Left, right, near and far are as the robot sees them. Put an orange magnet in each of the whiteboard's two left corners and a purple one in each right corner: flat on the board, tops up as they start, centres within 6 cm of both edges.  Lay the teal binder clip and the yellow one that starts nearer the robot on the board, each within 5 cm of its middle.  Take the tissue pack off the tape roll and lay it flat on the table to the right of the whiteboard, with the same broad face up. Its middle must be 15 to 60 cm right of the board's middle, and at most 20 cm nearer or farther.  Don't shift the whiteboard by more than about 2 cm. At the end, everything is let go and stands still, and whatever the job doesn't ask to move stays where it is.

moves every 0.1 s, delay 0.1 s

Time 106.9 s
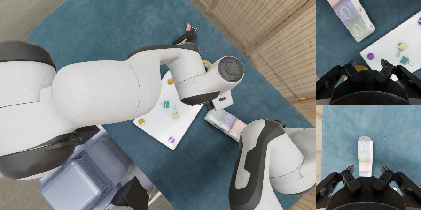C584 R592678239500600501447500415085e505563176 L547691287502600498408502462085e444572259

L452443521496500501500
L445449523496502501500
L443453523495502501500
L445456522496503501500
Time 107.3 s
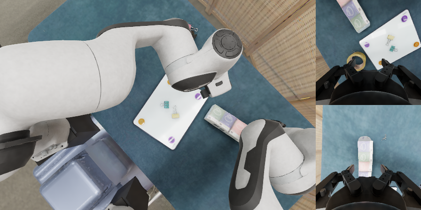C584 R592678239500600501447500415085e505563176 L536676295502600498408501460085e434562259

L448457520496503500500
L464471510497503500500
L477484502497503500500
L489496495497504501500
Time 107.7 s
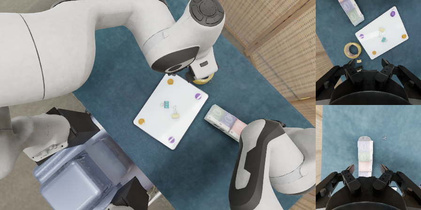C584 R592678239500600501447500415085e505563176 L524664304503600497409501459085e422555259

L495503492498504501500
L498504493498504501500
L499503494498504501500
L500502495498503501500
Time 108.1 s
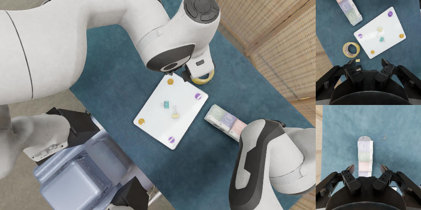C584 R592678239500600501447500415085e505563176 L522663303502600496408501460085e420554259

L500501497
L501500498
L502500499
L502500500
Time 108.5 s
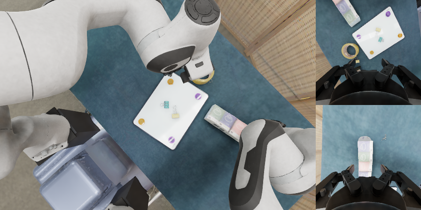C584 R592678239500600501447500415085e505563176 L521663302501600496407499462085e420554259

L503500500
L503500500
L503500500
L503500500
L502500501
L502500501
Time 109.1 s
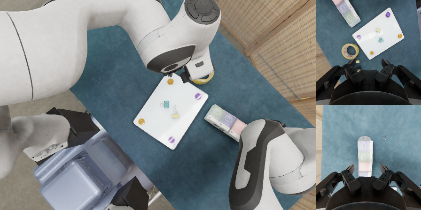C584 R592678239500600501447500415085e505563176 L521663302501600495408499462085e420554259

hold
hold
hold
hold
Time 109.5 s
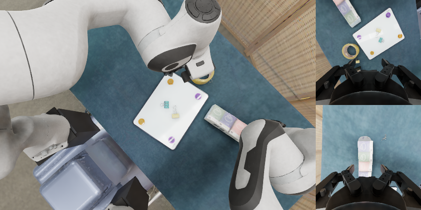C584 R592678239500600501447500415085e505563176 L522663302501600495408499462085e420554259

hold
hold
hold
hold
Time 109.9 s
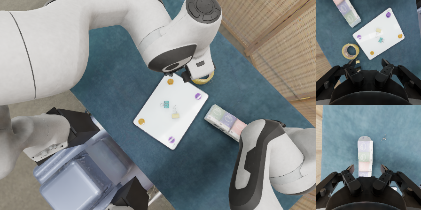C584 R592678239500600501447500415085e505563176 L522663302501600495408499462085e421554259

hold
hold
hold
hold
